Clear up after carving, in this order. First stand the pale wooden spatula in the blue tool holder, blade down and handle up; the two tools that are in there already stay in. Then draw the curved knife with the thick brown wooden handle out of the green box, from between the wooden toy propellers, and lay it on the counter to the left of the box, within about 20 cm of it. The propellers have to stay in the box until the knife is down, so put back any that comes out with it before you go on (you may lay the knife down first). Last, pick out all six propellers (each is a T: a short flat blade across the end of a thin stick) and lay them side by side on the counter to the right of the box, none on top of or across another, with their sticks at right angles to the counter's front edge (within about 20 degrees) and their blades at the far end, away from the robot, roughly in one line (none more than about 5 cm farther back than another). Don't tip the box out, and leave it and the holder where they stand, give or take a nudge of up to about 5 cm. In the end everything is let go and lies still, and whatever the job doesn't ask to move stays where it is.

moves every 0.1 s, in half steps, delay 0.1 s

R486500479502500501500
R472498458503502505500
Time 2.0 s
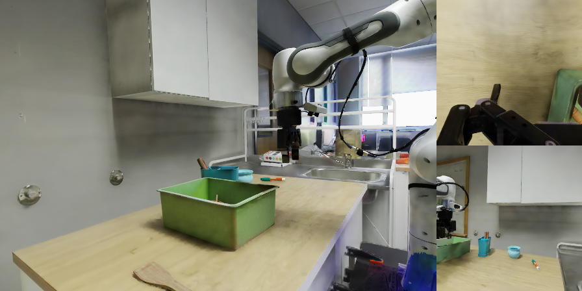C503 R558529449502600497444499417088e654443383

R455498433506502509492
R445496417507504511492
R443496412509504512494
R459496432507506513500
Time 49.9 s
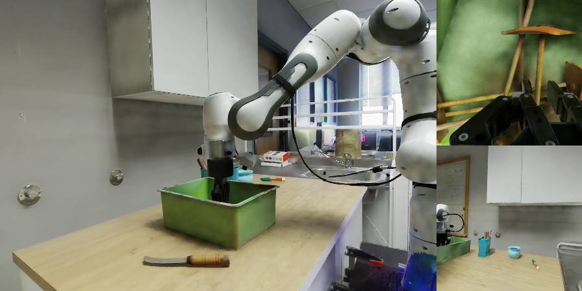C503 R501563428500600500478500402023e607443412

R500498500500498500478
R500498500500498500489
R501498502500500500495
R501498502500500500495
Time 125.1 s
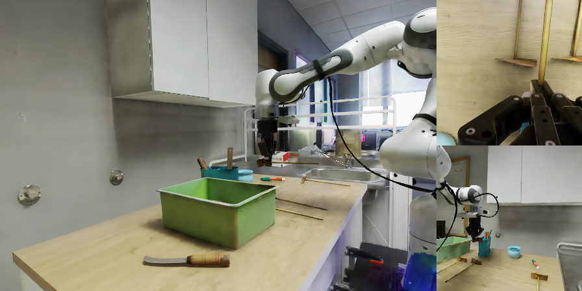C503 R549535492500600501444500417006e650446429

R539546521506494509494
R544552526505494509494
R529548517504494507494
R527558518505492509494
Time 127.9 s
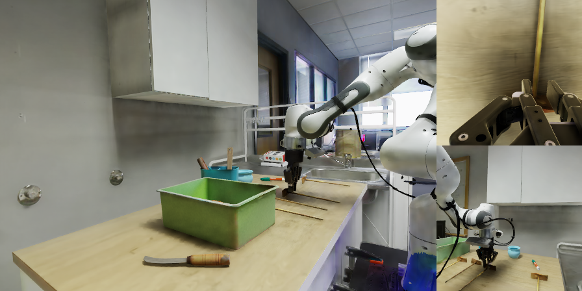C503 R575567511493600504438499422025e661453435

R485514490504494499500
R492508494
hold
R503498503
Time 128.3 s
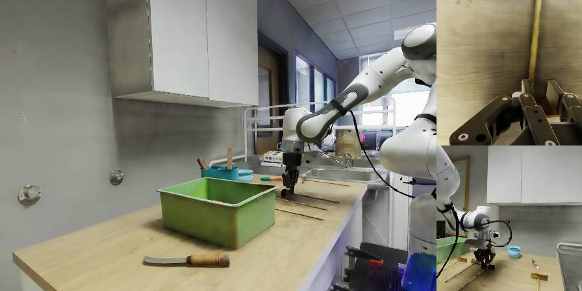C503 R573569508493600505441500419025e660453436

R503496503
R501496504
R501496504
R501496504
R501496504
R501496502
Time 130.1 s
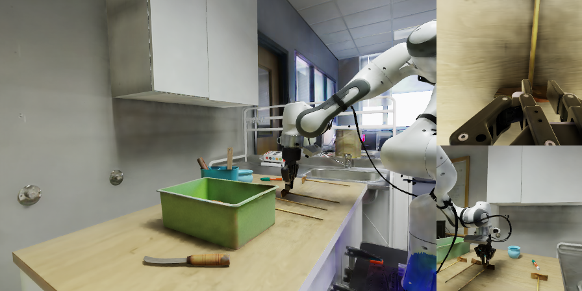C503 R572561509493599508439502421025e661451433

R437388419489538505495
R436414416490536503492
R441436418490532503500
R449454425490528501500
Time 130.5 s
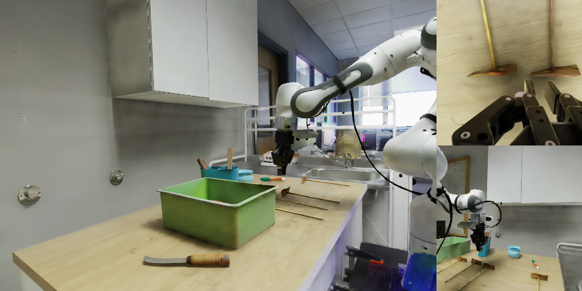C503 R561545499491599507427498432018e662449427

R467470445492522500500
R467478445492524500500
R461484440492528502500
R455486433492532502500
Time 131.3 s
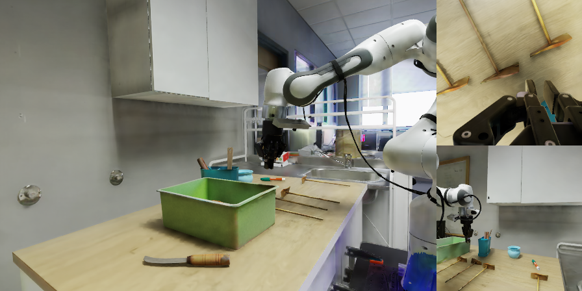C503 R545536480488599506411492455017e658447423

R451506447496526501500
R446508444495528503500
R435508435495530503500e457486493
R444508445495524503500
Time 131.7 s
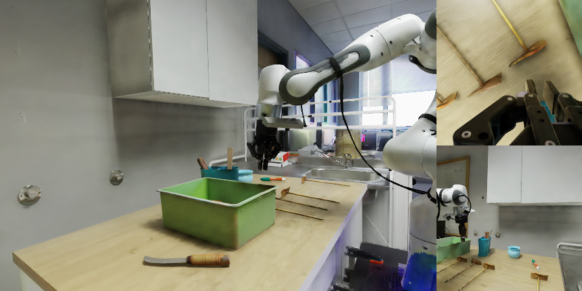C503 R538535471488599507406491468017e654445421

R441508441495526503500
R438506440495528505500
R433506435495534505500
R447506450497524503500
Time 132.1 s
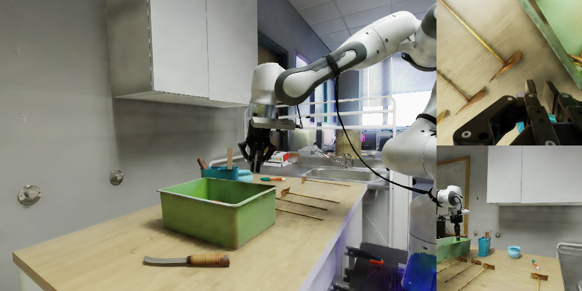C503 R530536462487599508402488481017e649443421

R445508448497528503500
R443506449497532505500
R441502449497532505500
R444502453497524503500
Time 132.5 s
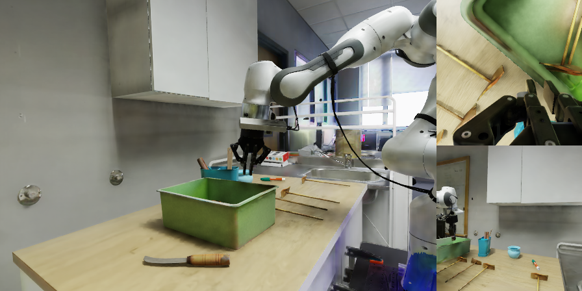C503 R522536454486598510401486495017e644441418

R450502460499518502500
R455500471498512501500
R460498475498508501500
R464496481498506501500e468496496
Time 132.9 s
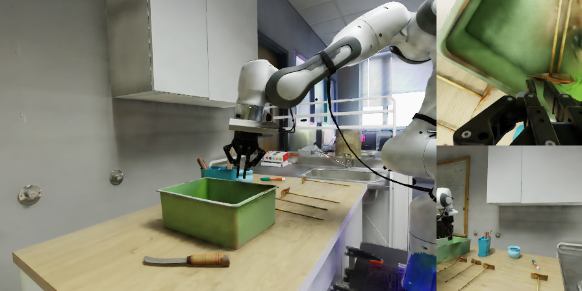C503 R517537448486598511401485503017e639440416

R469494483496506501500
R471494485496506501500
R474496488496506501500
R475496490496506501500
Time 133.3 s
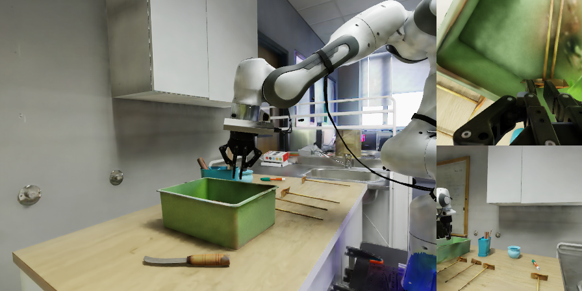C503 R514537444485598512401485505017e637440416

R475498492
R478498495
R481498497
R484498500
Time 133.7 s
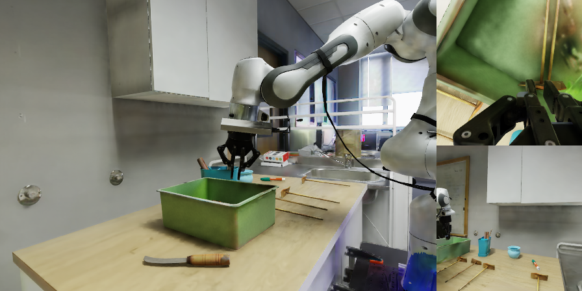C503 R512537443486598512401485506017e636440415

R485496500
R485496500
R485496500
R488498501
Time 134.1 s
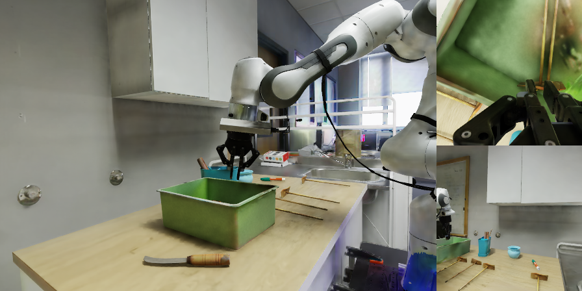C503 R512537443485598512401485507017e635440415

R492500502
R496500501
hold
hold
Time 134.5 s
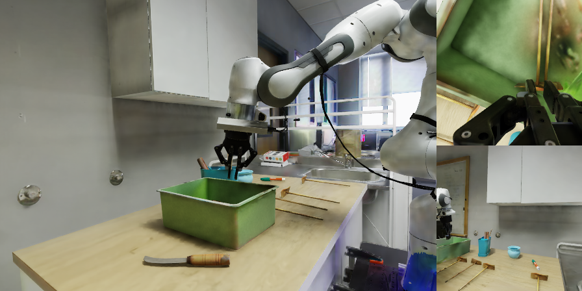C503 R510537443485598511402484509017e634440415

hold
hold
R494512502500498492500
R485524504500498485500
R467546509501500471500
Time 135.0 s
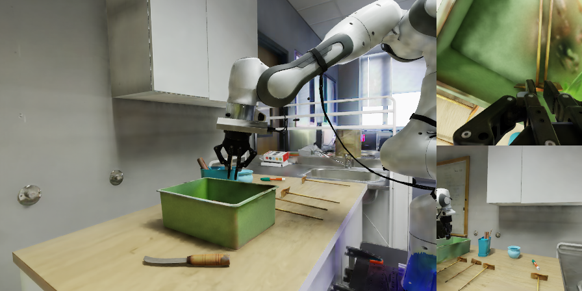C503 R510537443486598510401485508017e631440414

R456564514502502460500
R445576519506502451500
R438582523508502446500
R450564522509500456500
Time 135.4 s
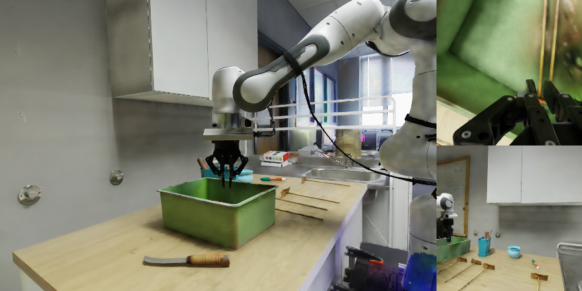C503 R505545443501600507400500509017e615441407

R463570524507500465500
R482568525505500474500
R497564528503502479500
R504546524500504484500e439536479
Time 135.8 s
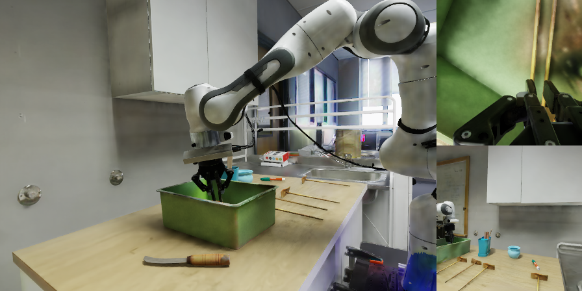C503 R498556444515598511401515508017e593448396

R510538516499504488500e459526484
R514530513497502490500
R517526510498502492500
R517522508498502494500
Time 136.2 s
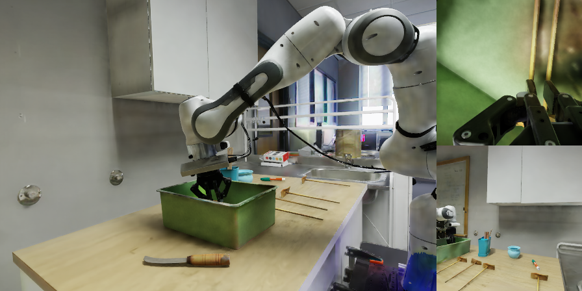C503 R498563446520597511402519509017e587452393

R517520508
R517520508
R515520509
R517522508
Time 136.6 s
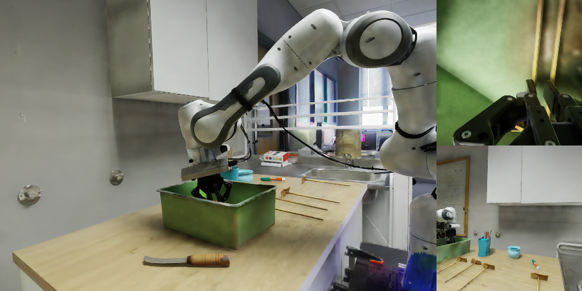C503 R499566446521597511402520509017e585453392

R517522508
R517518508
R517518508
R517516508
R515516509
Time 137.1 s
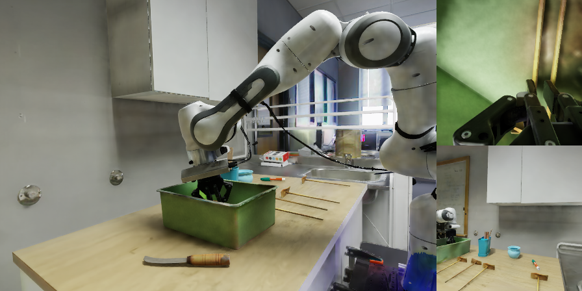C503 R499566446521597511403521509017e585453392

R512516507
R510512506
R505508503
hold
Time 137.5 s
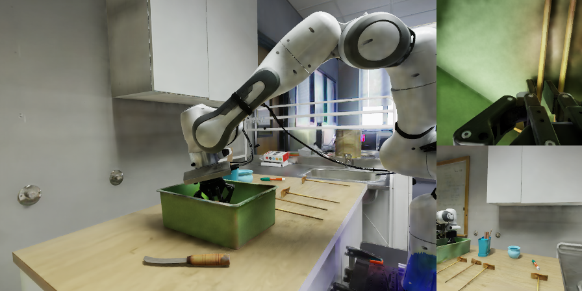C503 R501569448522597511403521510017e584453393

R497492495
R496490493
R496490493
R496490493
R497490495
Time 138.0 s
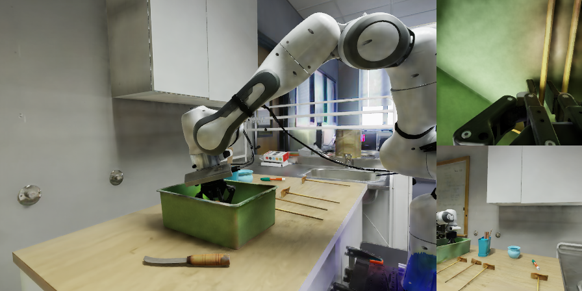C503 R501570448522597511403521510017e584453393

R499492498
R502492499
R504494501
R504496499
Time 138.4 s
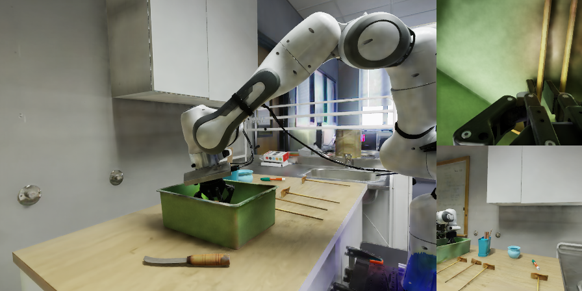C503 R500569447521597511402520509017e584453393

R504498499
R504500499
hold
hold
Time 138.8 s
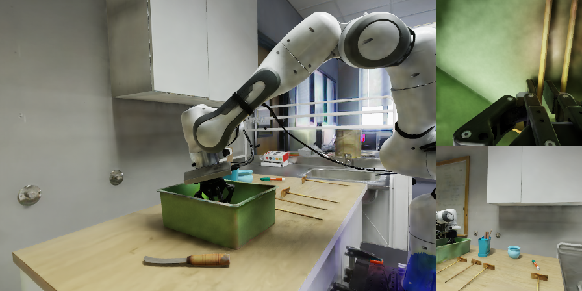C503 R501569447521597510403520510017e585453393

hold
hold
R501500502500500500483
R501500502500500500483
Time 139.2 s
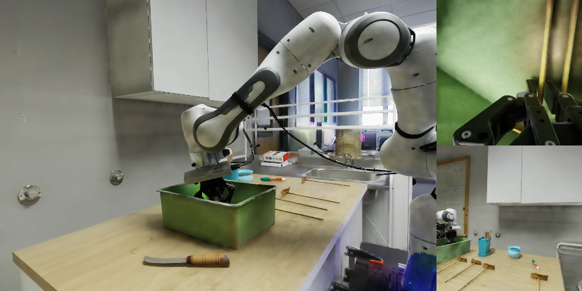C503 R501568447522597510403521510016e585453393

R501500502500500500486
R500500500500500500494
R500500500500500500494
R500500500500500500494
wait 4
R500482500
R500464500
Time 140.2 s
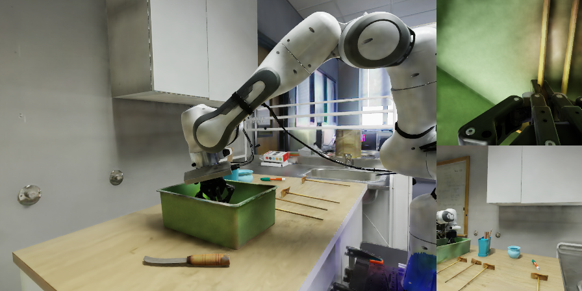C503 R501568447522597510403521510006e585453393

R500434500
R501410504
R503382505
R505362505
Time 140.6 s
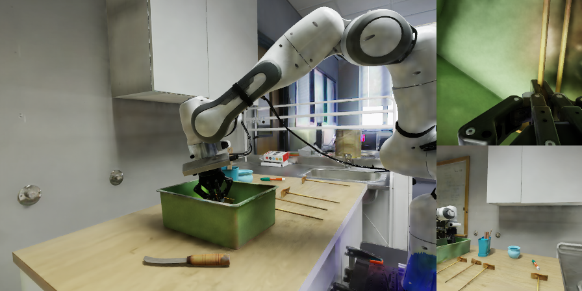C503 R500560447522597509403521508006e587451394

R506354500e548472502
R508352498e543476497
R505398497
R503444497506502498494
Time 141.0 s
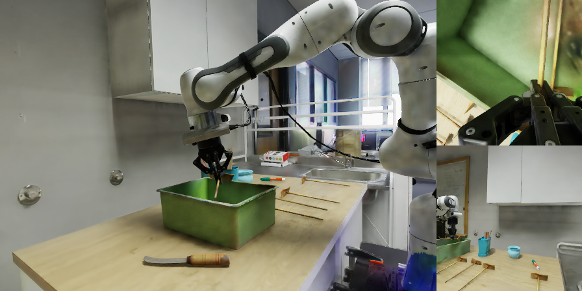C503 R500539447521597508402520508006e594447396

R504484501508502498494
R505502505507502496494
R505506505507502496494
R506506507507502496494
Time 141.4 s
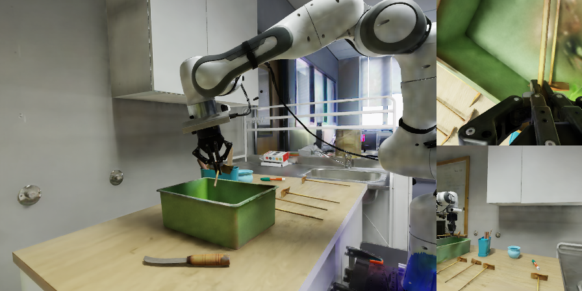C503 R500534446521598508402520508006e596446396

R503506505506502498494
R501506504
R501506502
R501506502
